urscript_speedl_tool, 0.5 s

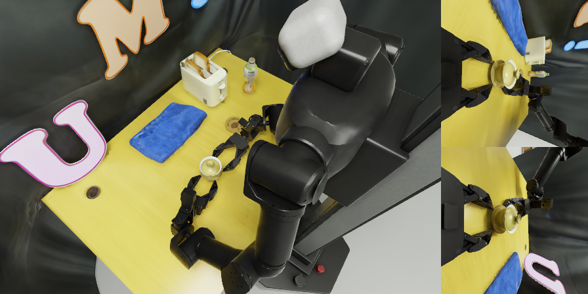R -16 1002 511, -69 31 -65, -68 0 73, 61. L -59 1001 448, 36 31 88, 93 0 -37, 60. Camera 1010, 0 86 52, 100 0 0

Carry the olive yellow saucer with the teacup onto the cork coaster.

speedl(in_tool([0.002, 0.000, 0.007, 0.00, 0.00, 0.00]), a=5) # right
rq_move(89) # right
speedl(in_tool([0.002, -0.001, 0.008, 0.00, 0.00, 0.00]), a=5) # left
rq_move(90) # left
